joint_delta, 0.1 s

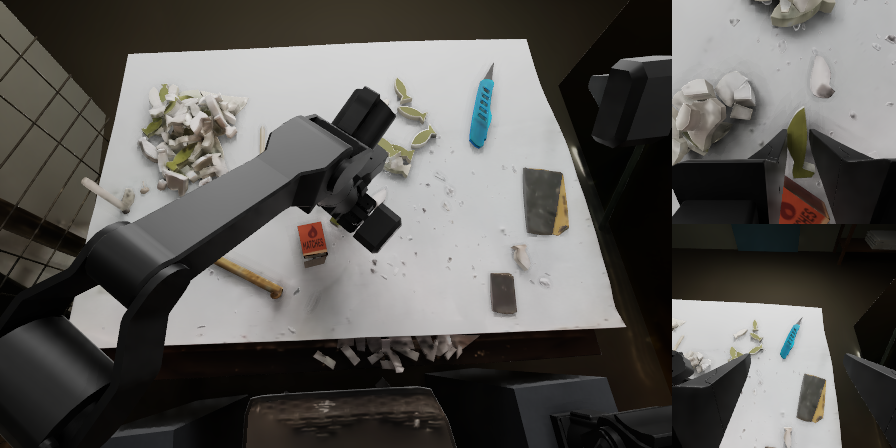R joints 2 69 74 -44 0 0, 350 -299 296, 78 2 -63, 3 -100 1, 86. L joints -42 129 101 -45 2 6, 363 -29 27, 18 -21 -96, -75 -66 0, 18. Camera 138 21 559, 35 -6 -94, -11 -99 2

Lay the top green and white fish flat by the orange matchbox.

L501504493510502502497
